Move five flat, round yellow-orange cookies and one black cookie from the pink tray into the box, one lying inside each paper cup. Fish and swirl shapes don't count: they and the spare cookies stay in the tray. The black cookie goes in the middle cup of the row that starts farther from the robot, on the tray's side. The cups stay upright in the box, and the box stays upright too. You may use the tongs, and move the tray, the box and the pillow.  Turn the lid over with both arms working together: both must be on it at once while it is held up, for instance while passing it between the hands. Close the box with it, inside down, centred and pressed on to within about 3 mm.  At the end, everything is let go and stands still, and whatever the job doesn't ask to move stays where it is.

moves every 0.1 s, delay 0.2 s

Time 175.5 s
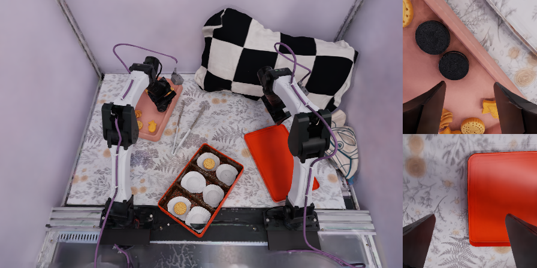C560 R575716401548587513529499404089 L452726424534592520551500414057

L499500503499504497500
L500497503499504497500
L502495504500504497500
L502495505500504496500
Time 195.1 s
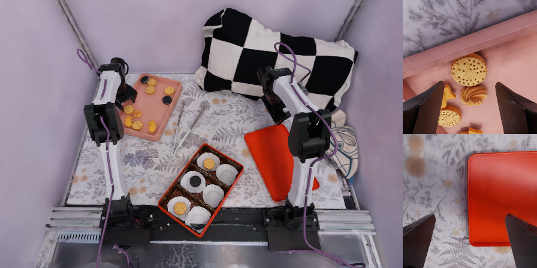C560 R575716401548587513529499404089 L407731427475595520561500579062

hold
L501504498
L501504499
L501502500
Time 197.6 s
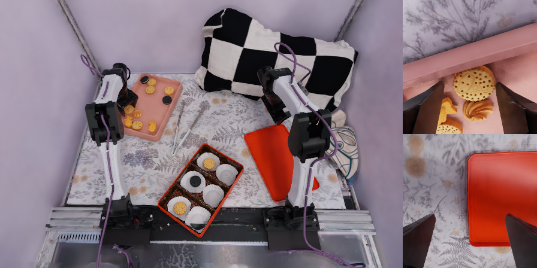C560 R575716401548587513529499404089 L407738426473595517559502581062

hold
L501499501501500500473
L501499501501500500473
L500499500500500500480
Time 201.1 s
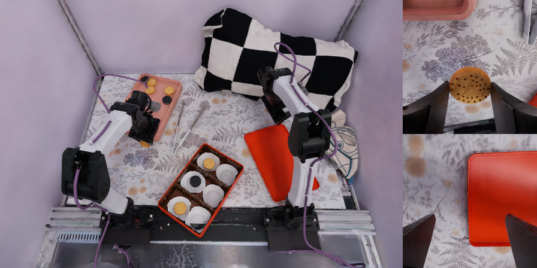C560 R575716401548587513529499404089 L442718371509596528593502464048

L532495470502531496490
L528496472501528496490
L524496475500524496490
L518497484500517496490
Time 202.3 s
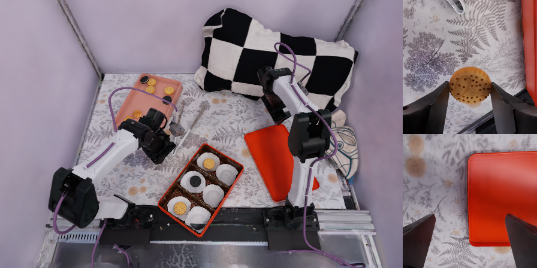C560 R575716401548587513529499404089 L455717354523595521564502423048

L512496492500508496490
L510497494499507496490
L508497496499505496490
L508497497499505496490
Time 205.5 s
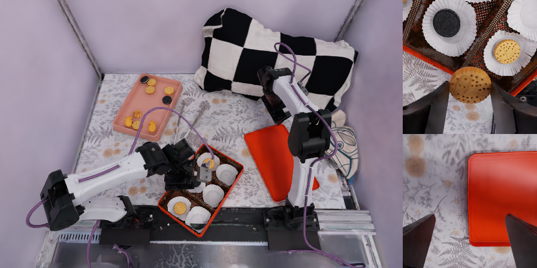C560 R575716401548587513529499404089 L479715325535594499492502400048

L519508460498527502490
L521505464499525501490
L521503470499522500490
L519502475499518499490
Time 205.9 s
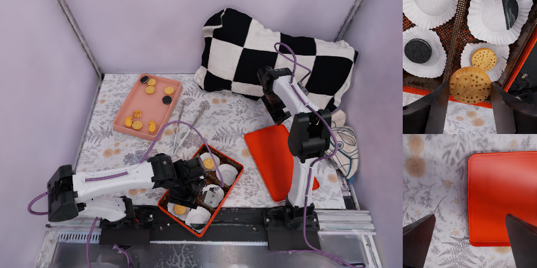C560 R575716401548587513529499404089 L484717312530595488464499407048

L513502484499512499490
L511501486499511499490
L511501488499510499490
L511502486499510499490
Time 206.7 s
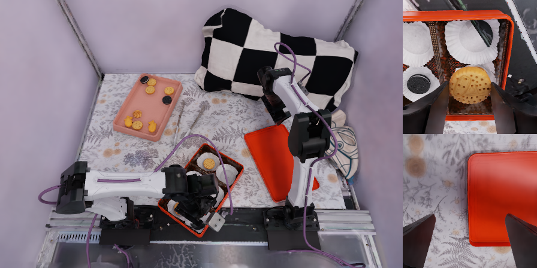C560 R575716401548587513529499404089 L491718302525595480441499419048

L508502489499507499490
L506502492499505499490
L505502494499503499490
L504502496
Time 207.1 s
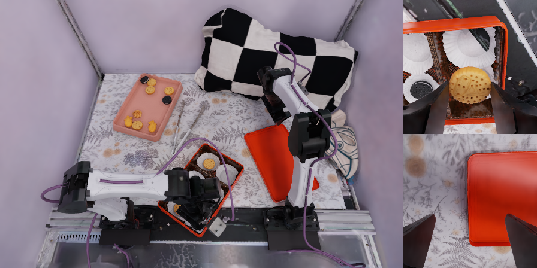C560 R575716401548587513529499404089 L492718300525595479437499422048

L504502496
L504502496
L503502496
L503502497
L502501498
hold
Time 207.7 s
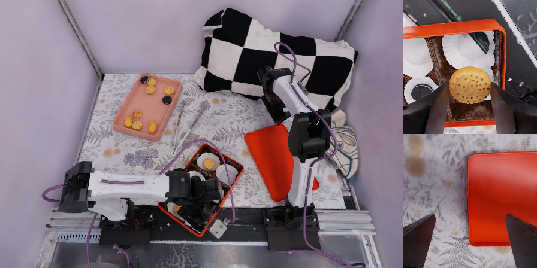C560 R575716401548587513529499404089 L493718299525594478436499423048

hold
hold
hold
hold
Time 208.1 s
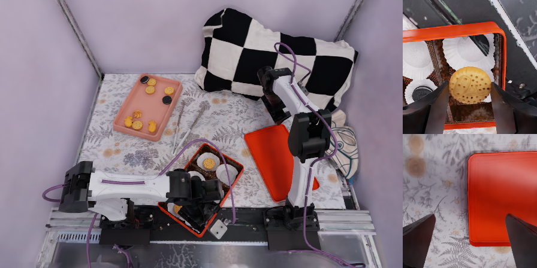C560 R575716401548587513529499404089 L494718299525594478435499424048

L502515498497500497490
L506529497494500494490
L504530497494500494490
L501533499496500496490
L503528501498499496490
L502527503
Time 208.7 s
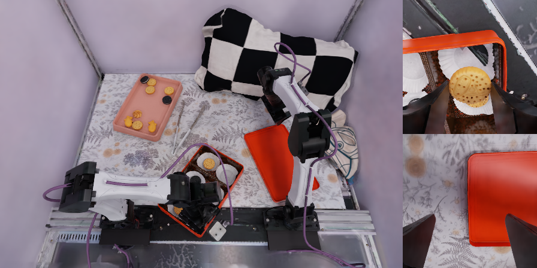C560 R575716401548587513529499404089 L495725297529592473434499425048

L499527504
L499524504
L497522503
L495518503
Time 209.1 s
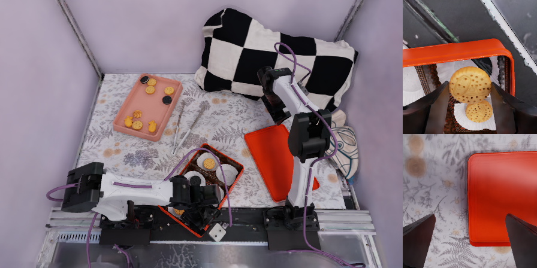C560 R575716401548587513529499404089 L496731297531591472433500425048

L495516503
L495515503
L493517503
L491515503499498503490
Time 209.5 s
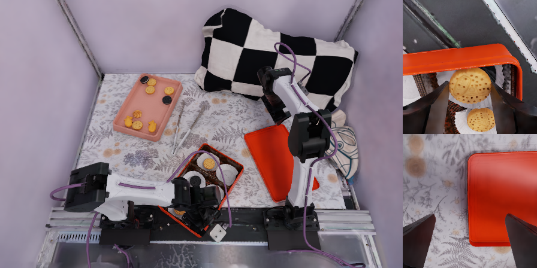C560 R575716401548587513529499404089 L497734297532591472433501425048

L491514503499498503490
L492513503499498502490
L492513503499498502490
L491513503499498503490
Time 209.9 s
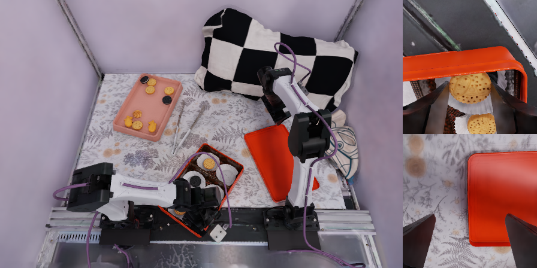C560 R575716401548587513529499404089 L497736297532591472433501426048

L491511503499498503490
L491509503499498503490
L491508503500498502490
L490508504500498502490
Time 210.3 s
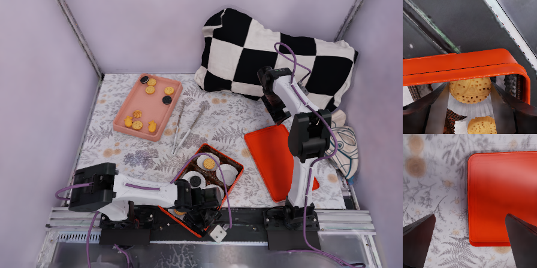C560 R575716401548587513529499404089 L497738297532590472433500426048

L490508504500498502514
L492506503500498502510
L496502503500499501508
hold
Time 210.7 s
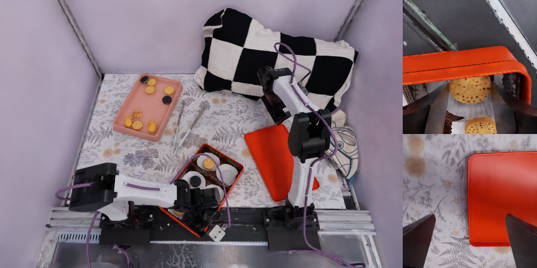C560 R575716401548587513529499404089 L495740297530591472434499425058

hold
hold
hold
hold
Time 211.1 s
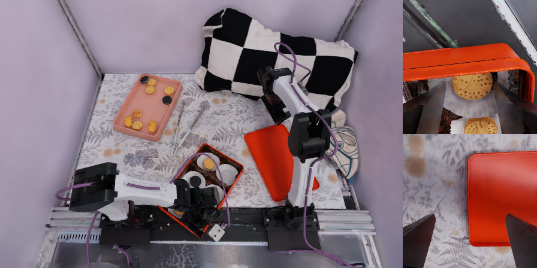C560 R575716401548587513529499404089 L495740298531591472434499425057

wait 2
L499482500
L499464499
L500440501
L504423502500499499500
L497436515500494499500
L483460527500489502500
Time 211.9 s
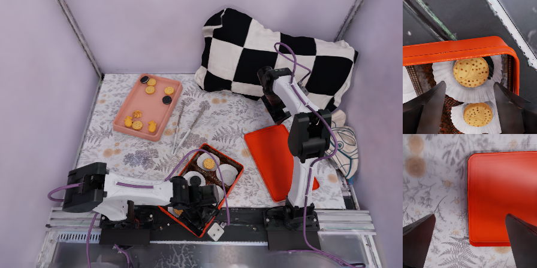C560 R575716401548587513529499404089 L495730298532591472434500425057

L472481537499485504500
L473491540500485504500
L478493539500485501500
L480496539500486499500
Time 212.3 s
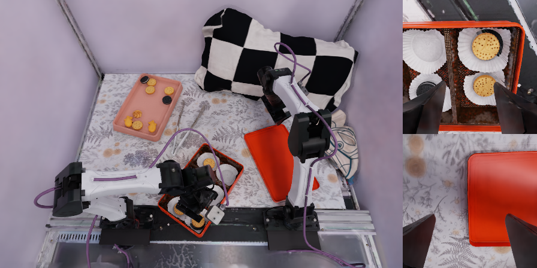C560 R575716401548587513529499404089 L493717307537590477444502417057

L485499527500490500500
L484501527500490500500
L485502528499490500500
L482502536499487499500
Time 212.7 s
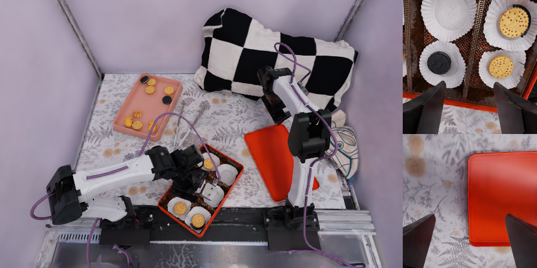C560 R575716401548587513529499404089 L487716320542590485459503409057

L485501530500489499500
L486501528500490499500
L487502529500490498500
L485502537500487498500
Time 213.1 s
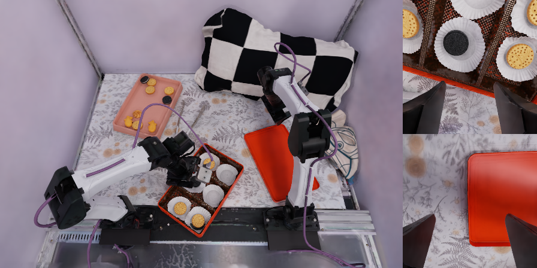C560 R575716401548587513529499404089 L482716331544589492473504404057

L489502531500490498500
L492502531500491498500
L493500534500490497500
L490499543501486496500
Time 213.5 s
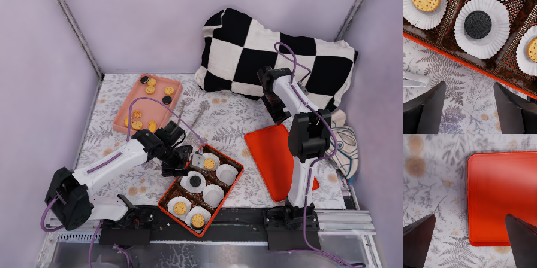C560 R575716401548587513529499404089 L476716341546589498487505401057

L495496538502489497500
L497493540504490496500
L498490543504489495500
L493491551504486495500
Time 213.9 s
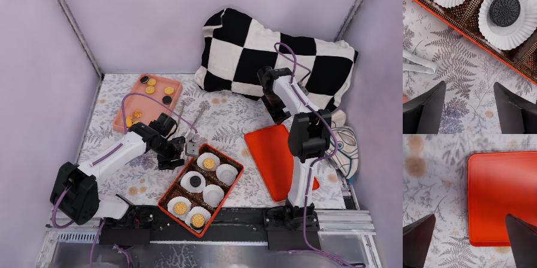C560 R575716401548587513529499404089 L471719350546589503501503400057

L495492543504489496500
L496492542504489496500
L496492543504488496500
L492492551504484495500
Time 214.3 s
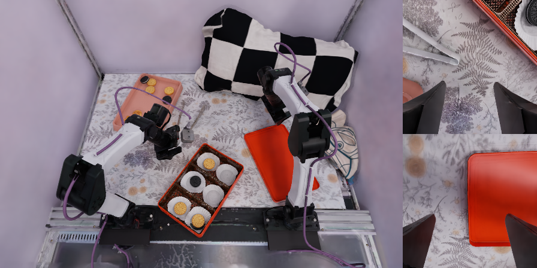C560 R575716401548587513529499404089 L467719361547588510514504401057

L495492544503486496500
L494492544503486496500
L494491546503486496500
L490492553504483495500
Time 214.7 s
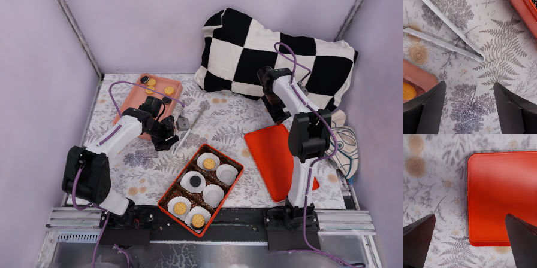C560 R575716401548587513529499404089 L463719373546587518528505404057

L492493544503486496500
L492493544503485496500
L492492546504485496500
L489492554504482496500
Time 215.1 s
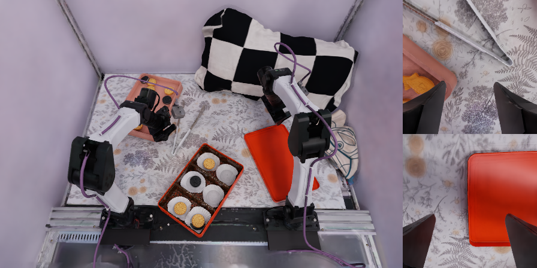C560 R575716401548587513529499404089 L459720383546586524540505408057

L490493546504485497500
L489493546504484498500
L488493547504483498500
L484493555504481498500
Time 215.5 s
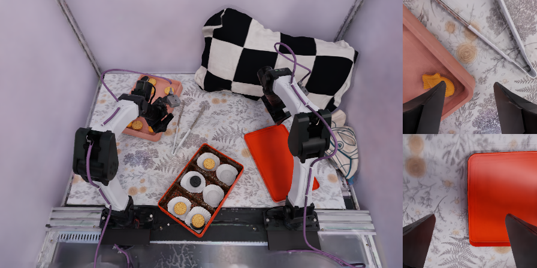C560 R575716401548587513529499404089 L455720394545584531552504414057

L485494547504483499500
L484495547504483500504
L484494547503482499500
L482493555504480499500
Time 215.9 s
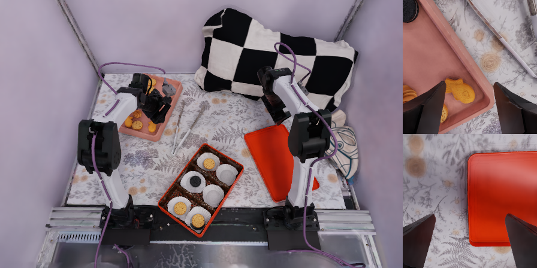C560 R575716401548587513529499404089 L451720406541583538564503423058

L483494546504483499500
L482496544503482500500
L483495546503482500500
L481493554504480499500
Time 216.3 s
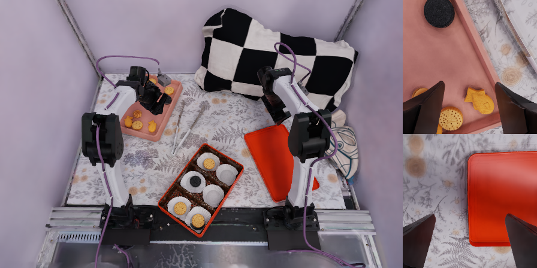C560 R575716401548587513529499404089 L447720417538582543573502432061

L482496543503482500500
L480499540501481499500
L480499541501480499500
L479498550502479499500
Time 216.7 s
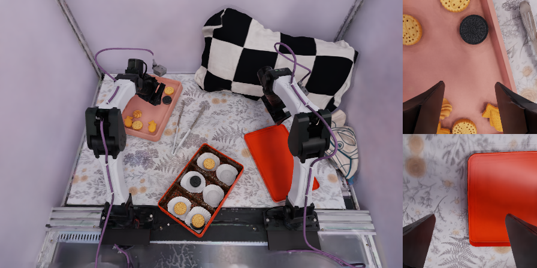C560 R575716401548587513529499404089 L443720430532580550583502444061

L482499537501482500500
L481506534500481500500
L482508531500480499500
L482509536501479499500
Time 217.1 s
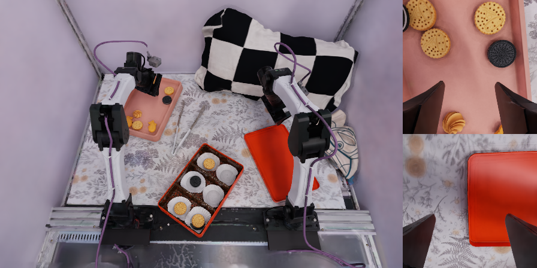C560 R575716401548587513529499404089 L439720441526579555590502456061

L484508529501482500500
L485509523501483500500
L487507518501485500500
L489505519502486500500
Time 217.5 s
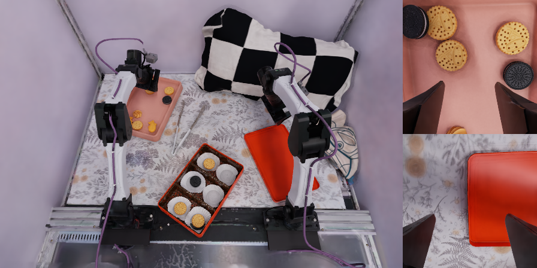C560 R575716401548587513529499404089 L435724449519579558595500469061

L489504519503487500500
L489504517502488501500
L490503516502489501500
L490501517503490501500
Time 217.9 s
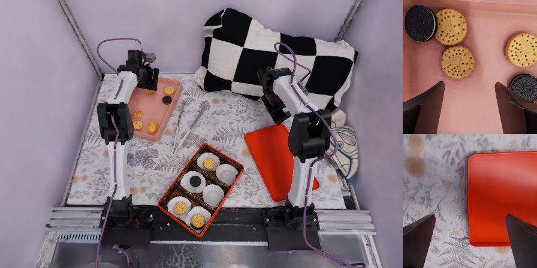C560 R575716401548587513529499404089 L434727452515579559597499477061

L490503514502490501500
L490503513502490501500
L491502511502491501500
L492500509502493501500
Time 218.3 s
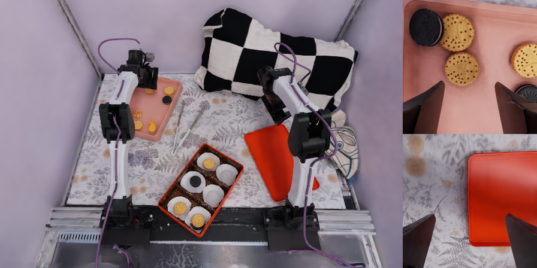C560 R575716401548587513529499404089 L433729455513579560598498482061

L493498507502494501500
L494496508503495502500
L494496508503495502500
L494496508503495502500
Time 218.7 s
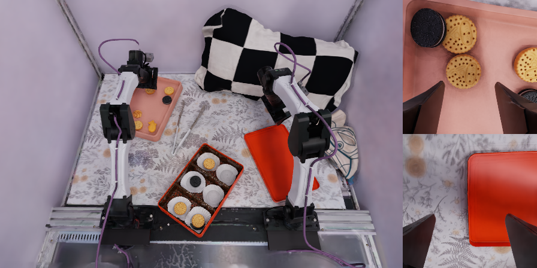C560 R575716401548587513529499404089 L432730456511579560599497485061

L496497508503496501500
L497498506502497501500
L499499504
L499499503
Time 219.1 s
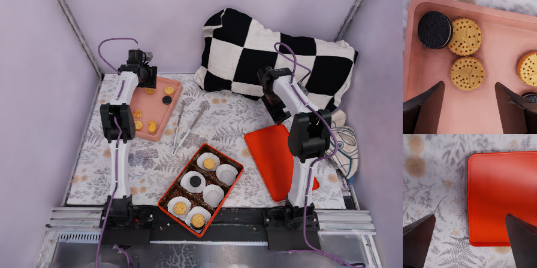C560 R575716401548587513529499404089 L431729457508579561599499488061

hold
hold
hold
hold
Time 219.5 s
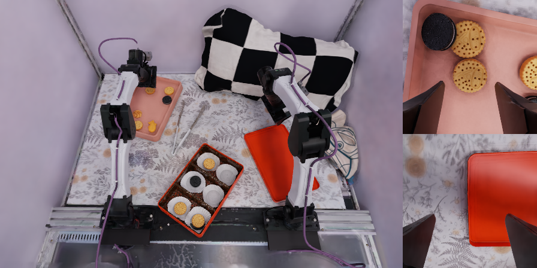C560 R575716401548587513529499404089 L431729457507578562599499490061

hold
L501508500
L501516500
L500521500
L500524497
L500518498
L500517498
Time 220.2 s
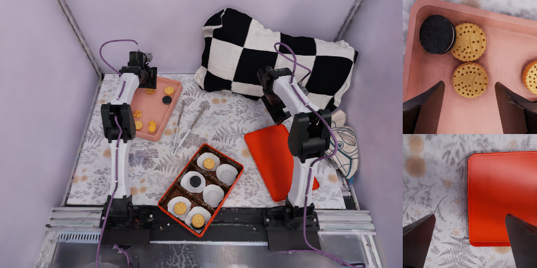C560 R575716401548587513529499404089 L431732458507577563599499490061

L500515497
L500514496
L500514495
L500514493497501500500
